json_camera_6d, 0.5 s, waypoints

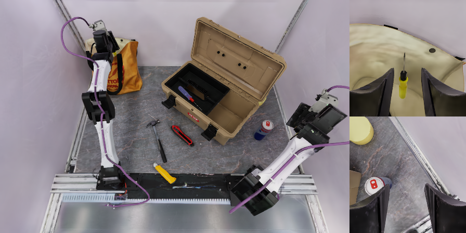R 509 23 778, 44 -32 84, 85 46 -27, 56. L -354 -401 1062, -19 -68 71, 95 -32 -5, 39. Camera 954, -3 -49 -87
{"right": {"position": [0.509, 0.023, 0.778], "rotation": [0.296, -0.830, -0.472, 0.847, 0.456, -0.272], "gripper": 0.056}, "left": {"position": [-0.354, -0.401, 1.062], "rotation": [-0.254, -0.659, -0.708, 0.948, -0.316, -0.046], "gripper": 0.039}}

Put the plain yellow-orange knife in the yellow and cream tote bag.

{"right": {"position": [0.509, 0.022, 0.778], "rotation": [0.295, -0.830, -0.473, 0.848, 0.456, -0.272], "gripper": 0.057}, "left": {"position": [-0.354, -0.402, 1.056], "rotation": [-0.254, -0.660, -0.707, 0.948, -0.316, -0.046], "gripper": 0.041}}
